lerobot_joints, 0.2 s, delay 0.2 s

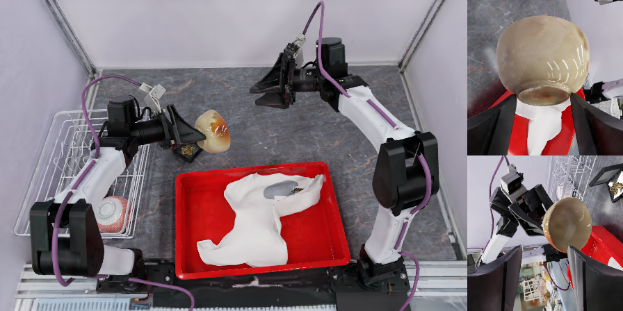R joints 15 109 90 -9 -61 56, 402 -26 277, 18 96 -22, 10 -24 -97, 55. L joints -2 80 52 -6 55 -28, 322 138 206, 42 -85 -32, -35 -48 81, 59. Camera -152 15 957, 48 3 -87, 0 -100 -3
{"right_j1.pos": 14.9, "right_j2.pos": 108.7, "right_j3.pos": 89.8, "right_j4.pos": -9.2, "right_j5.pos": -60.8, "right_j6.pos": 56.4, "right_grip.pos": 64, "left_j1.pos": -2.3, "left_j2.pos": 80.1, "left_j3.pos": 51.5, "left_j4.pos": -6.4, "left_j5.pos": 55.4, "left_j6.pos": -27.8, "left_grip.pos": 70}

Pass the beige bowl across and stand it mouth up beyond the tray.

{"right_j1.pos": 16.2, "right_j2.pos": 110.6, "right_j3.pos": 87.9, "right_j4.pos": 5.3, "right_j5.pos": -62.4, "right_j6.pos": 69.1, "right_grip.pos": 64, "left_j1.pos": -7.2, "left_j2.pos": 83.4, "left_j3.pos": 47.6, "left_j4.pos": 22.7, "left_j5.pos": 56.0, "left_j6.pos": -47.4, "left_grip.pos": 22}
